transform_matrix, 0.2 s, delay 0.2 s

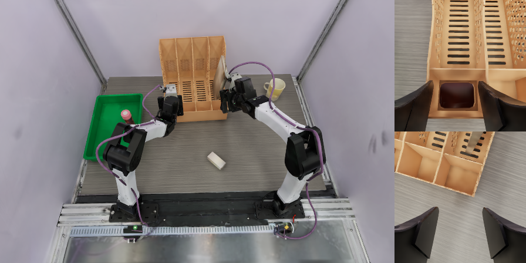R 445 -114 158, 68 31 -66, 35 -94 -8, 63. L 491 157 97, 91 6 -41, 6 -100 0, 60. Camera -168 37 972, 50 0 -86, -2 -100 -1
right matrix: 0.644 0.345 0.683 0.445 0.178 -0.935 0.306 -0.114 0.744 -0.076 -0.663 0.158; gripper: 0.063
left matrix: 0.405 0.065 0.912 0.491 0.028 -0.998 0.059 0.157 0.914 0.001 -0.406 0.097; gripper: 0.060

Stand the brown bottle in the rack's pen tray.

right matrix: 0.783 0.428 0.451 0.402 0.350 -0.903 0.249 -0.083 0.514 -0.037 -0.857 0.121; gripper: 0.062
left matrix: 0.425 0.057 0.903 0.481 0.018 -0.998 0.054 0.158 0.905 -0.007 -0.425 0.108
